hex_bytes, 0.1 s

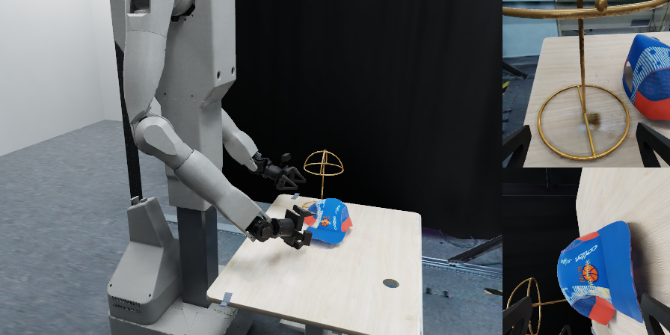R 199 697 1323, 83 23 51, -19 97 -13, 89. L 202 690 1691, 85 24 -47, -48 0 -87, 89. Base. Camera 785, 0 34 94, 100 0 0

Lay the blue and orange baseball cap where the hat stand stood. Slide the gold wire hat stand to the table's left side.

7FF7CC7F080B7FF7FF000800800800800800800000800800800
